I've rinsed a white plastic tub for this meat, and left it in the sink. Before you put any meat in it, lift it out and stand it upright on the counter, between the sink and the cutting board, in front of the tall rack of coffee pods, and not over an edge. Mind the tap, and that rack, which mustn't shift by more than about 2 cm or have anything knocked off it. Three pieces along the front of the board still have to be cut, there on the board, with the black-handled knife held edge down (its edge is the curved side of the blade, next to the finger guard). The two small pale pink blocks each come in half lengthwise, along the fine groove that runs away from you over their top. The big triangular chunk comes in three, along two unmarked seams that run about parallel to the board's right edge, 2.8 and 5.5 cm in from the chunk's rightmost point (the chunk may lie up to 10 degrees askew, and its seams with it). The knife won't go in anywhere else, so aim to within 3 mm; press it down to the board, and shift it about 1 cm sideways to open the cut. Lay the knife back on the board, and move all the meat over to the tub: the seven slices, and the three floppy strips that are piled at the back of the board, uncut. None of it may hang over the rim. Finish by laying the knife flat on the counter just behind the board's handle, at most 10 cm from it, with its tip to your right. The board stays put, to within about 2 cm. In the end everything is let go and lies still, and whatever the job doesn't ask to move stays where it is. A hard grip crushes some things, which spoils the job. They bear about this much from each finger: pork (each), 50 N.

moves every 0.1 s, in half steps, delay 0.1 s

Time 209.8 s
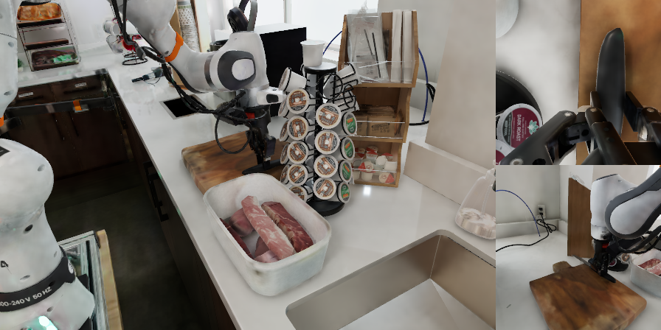C530 R501618451507599485456517588029e421488394

R507508503500500500471
R504508501500500500471
R502508500
R500508500
R500508500
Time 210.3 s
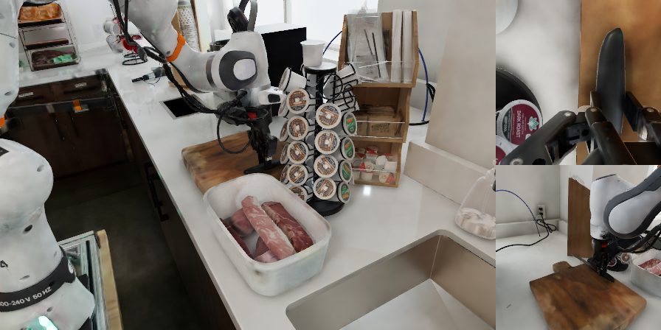C530 R502618452507599485456516588029e422488394

R500508500
R496480503
R493454505498502500490
R479440518498510500490
R464426528498516500490
R463432524498516500490
R468444513498512500490
R476458500498510500490
R485466492498508500490
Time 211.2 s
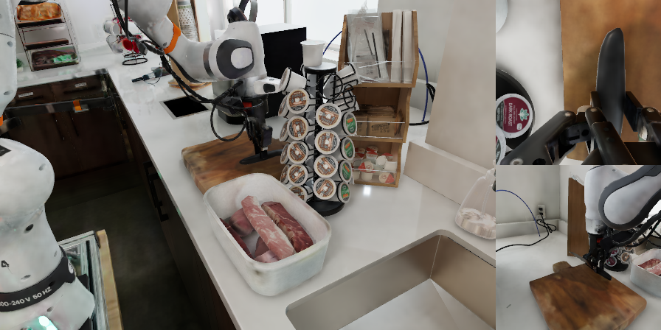C530 R499613457506599485459516590029e420487393

R486468490498508500490
R486468490498506500490
R489470492
R491476493
R495486495
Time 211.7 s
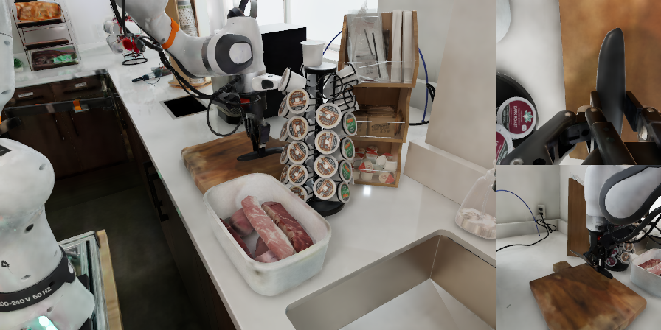C530 R497609456505599484462516591029e420486392

R499498492
R501506492
R501508494
R502506498
R502504502
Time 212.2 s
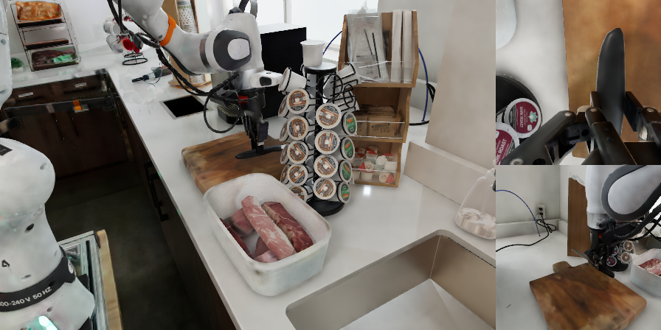C530 R497608455505598483462517591029e419485391

R503502504
R503502504
R505502503
R505502503
R503502504
hold
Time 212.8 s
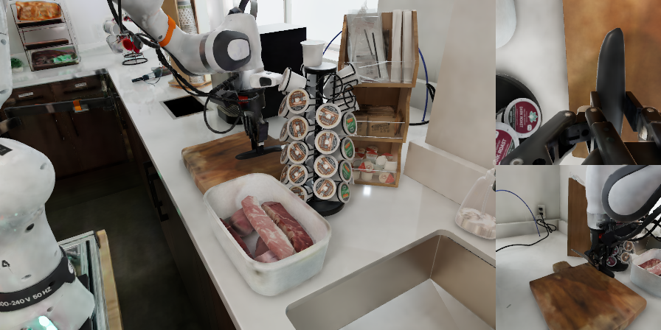C530 R497608455506598484462517591029e419485391

hold
hold
R495506519504510497490
R488510538508520497490
R478516564512534496490
R471522584514542498490
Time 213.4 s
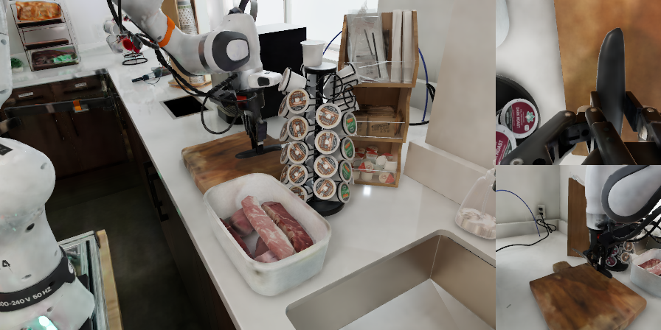C530 R497609458507599485467516593029e418485392

R477520573512534500490
R480522580512536500490
R484522588514540498490
R491518570512532498490
R493518580514534500490
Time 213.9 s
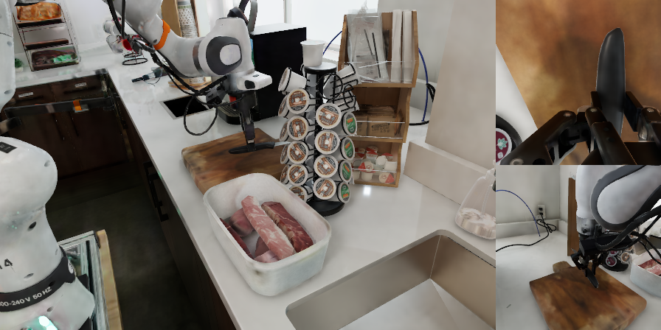C530 R491612471508599492492509599029e417488397

R494518588516540499490
R502516599518548499490
R507516606518550497490
R518516611518552497490
R526514611518552497490
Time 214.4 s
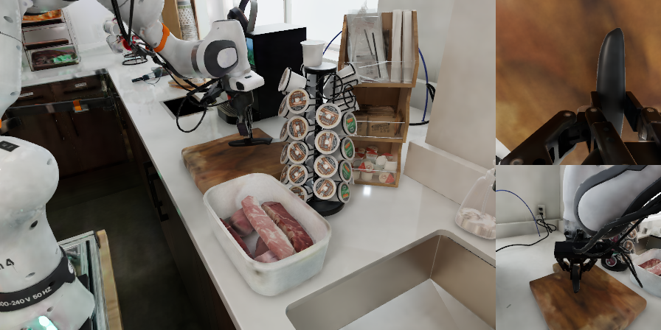C530 R491613486510600500519498598029e417493403

R536514610518552497490
R544512608518552497490
R553512605518552497490
R559510604520552497490
R566510599518550497490
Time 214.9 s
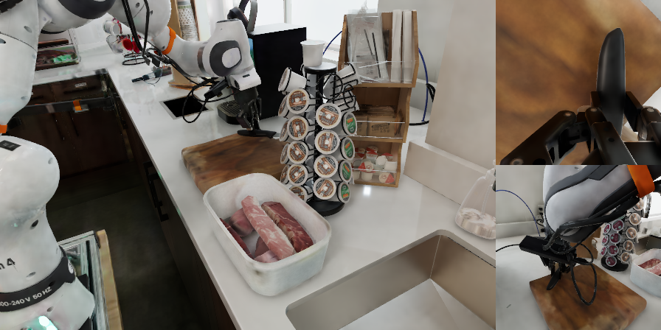C530 R498613503515599508550486586029e419502411

R572510596518550497490
R556510574514536500490
R559512567512536500490
R567510564512538502490
R557508554511532502490
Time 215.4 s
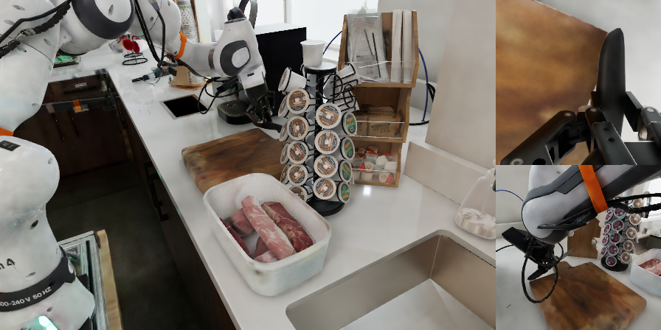C530 R508613514521597513568476570029e422512417

R564508559512534502490
R567510562512536502490
R558510556511530504490
R550530549509526505490
R543546540509522505490
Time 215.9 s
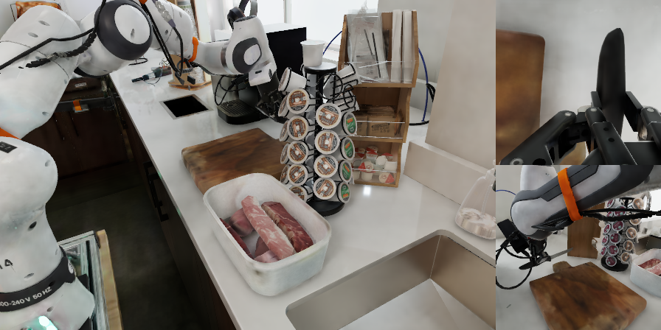C530 R520611522527595515581469550029e428525421

R536554535507518503490
R527552528505514503490
R516548522505508505490
R505542517503504506490
R500536512503502508490
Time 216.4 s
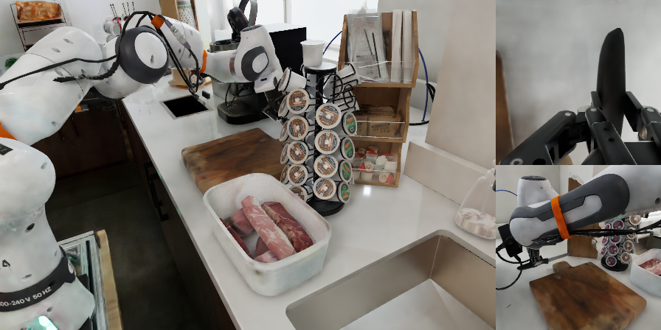C530 R526618525530594515584467543029e432536423

R498532511501502508490
R497530509501500508490
R497530507501500508490
R495530505501500508490
R494528503501500508490
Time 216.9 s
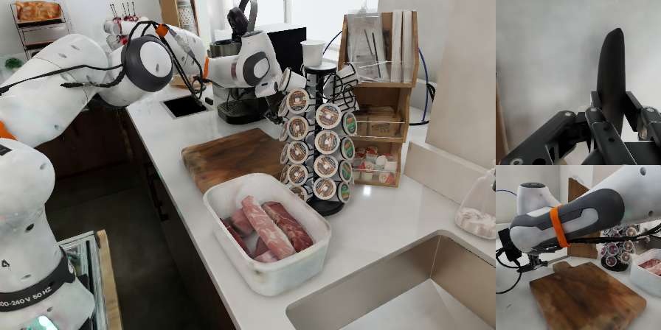C530 R526622526530594515584467542029e433540423

R495522505503500508490
R495518505503500508490
R495514507503500508514
R495514507503500508511
R495514507503500508511
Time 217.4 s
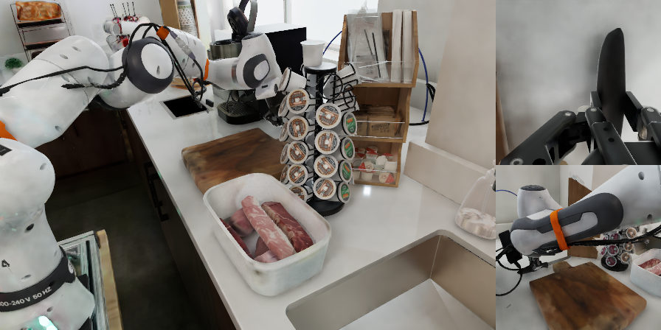C530 R526623526530594514584467542035e433541423

R495514505503500508505
R496516503501500506500
R496512501
R496508501
R496502503
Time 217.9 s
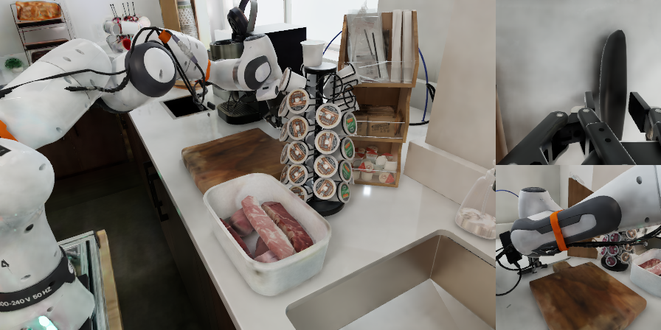C530 R526625526528595515586468541040e434543423

R496498501
R498496500
hold
hold
hold
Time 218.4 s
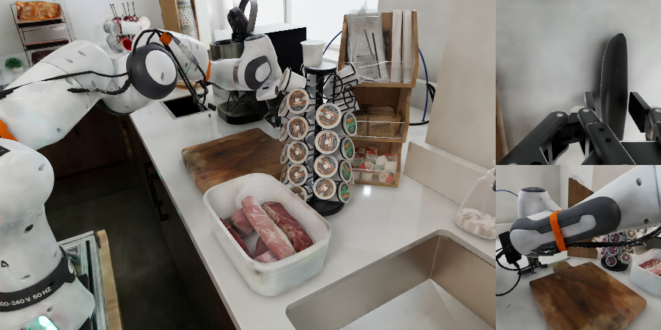C530 R526625527527595516585469542040e435544423

hold
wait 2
R491472493
R482446489
R457418470500500502510
R434398454500500502510
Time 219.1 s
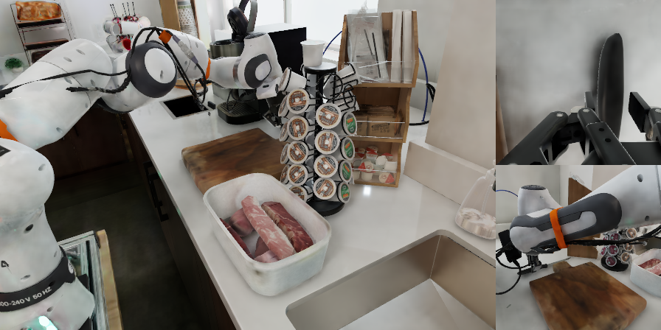C530 R525621527527595516585468542043e432538423

R417404436498502500522
R407420424498502500515
R407440416496502501513
R415454410496502501519
R425462413496502499515
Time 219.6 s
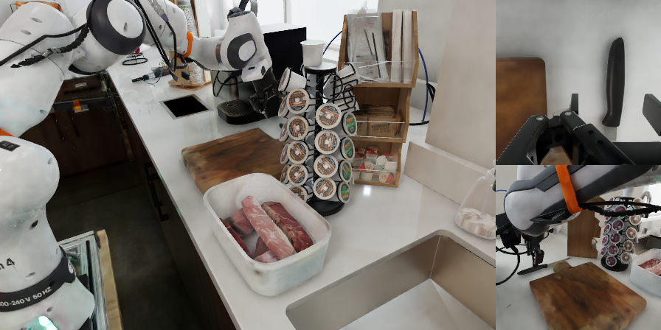C530 R512606522526595517585469542068e422517420

R437464421498502498512
R448468431
R461472444
R468476450499502496508
R475478457499504496508
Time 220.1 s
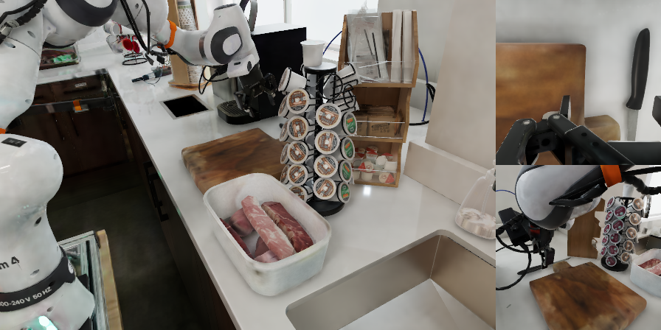C530 R503601514525596516585471543082e415504415

R480480463501504496506
R482480466501504494500
R485480468501504494500
R485480470501506494500
R487480472501506496500
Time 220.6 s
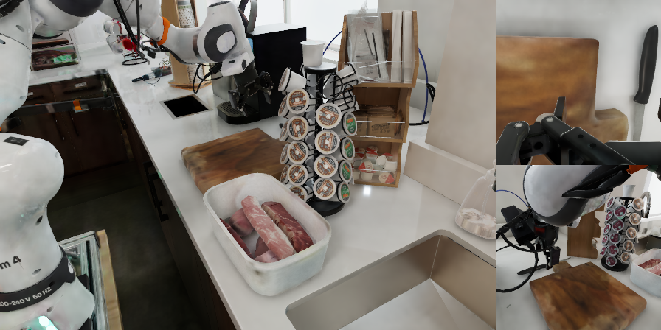C530 R500599511524596516585471544088e412500412

R492484475501506496500
R497486478501506496500
R501488480501506494500
R501490482501506494500
R501490484501506494500
